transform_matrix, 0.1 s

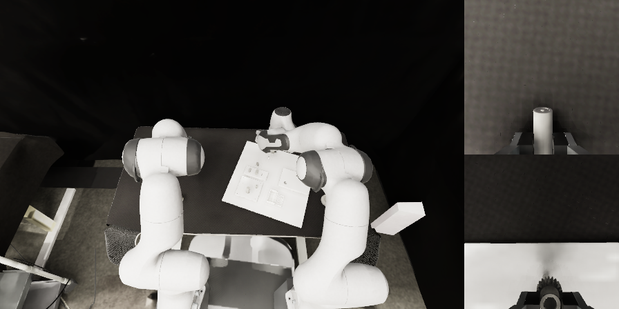R 666 -114 51, 0 0 -100, -28 -96 0, 15. L 547 350 16, 0 0 -100, 81 -59 0, 14. Camera -145 49 1152, 57 4 -82, 7 -100 1
right matrix: 0.960 -0.281 -0.003 0.666 -0.281 -0.960 0.001 -0.114 -0.003 0.000 -1.000 0.051; gripper: 0.015
left matrix: 0.588 0.809 0.000 0.547 0.809 -0.588 -0.002 0.350 -0.001 0.001 -1.000 0.016; gripper: 0.014

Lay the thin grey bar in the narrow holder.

right matrix: 0.961 -0.278 -0.001 0.666 -0.278 -0.961 0.000 -0.114 -0.001 0.000 -1.000 0.049; gripper: 0.000
left gripper: 0.000
